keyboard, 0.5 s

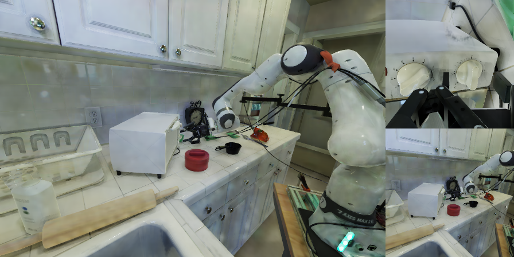R -44 328 857, -95 30 -3, 30 95 7, 60. Camera 399, 2 31 95, 100 -6 0

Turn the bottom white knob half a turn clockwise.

> x1
